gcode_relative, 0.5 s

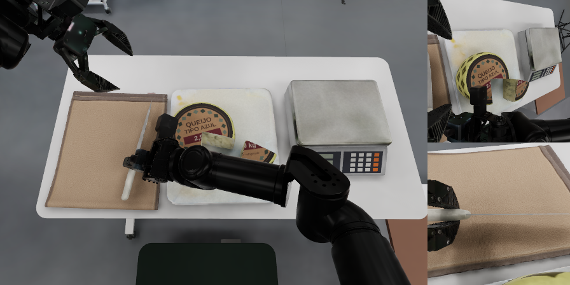R 417 233 37, 19 53 -82, -13 -82 -56, 16. L 562 189 300, -12 -63 -76, -98 18 0, 94. Camera 170 -9 866, 37 0 -93, 2 -100 1

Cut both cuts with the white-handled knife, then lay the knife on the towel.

T1 G91 G1 X0.1 Y0.3 Z-7.2 A0.0 B0.0 C0.0 S0.0
T2 G91 G1 X0.0 Y0.0 Z0.0 A0.0 B0.0 C0.0 S94.6
